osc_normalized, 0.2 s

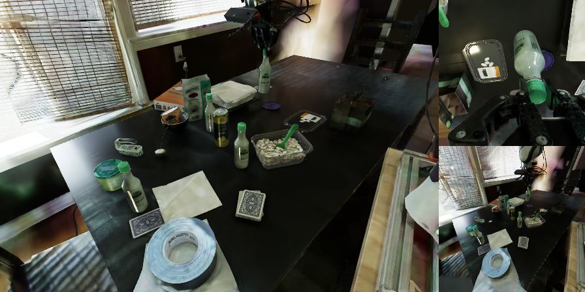R 581 -291 301, -8 -28 -96, 95 -31 1, 26. Camera 186 503 520, 51 -63 -59, -80 -60 -5

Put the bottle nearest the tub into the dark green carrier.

[-0.103, -0.058, 0.138, 0.005, -0.004, -0.224, 1.00]
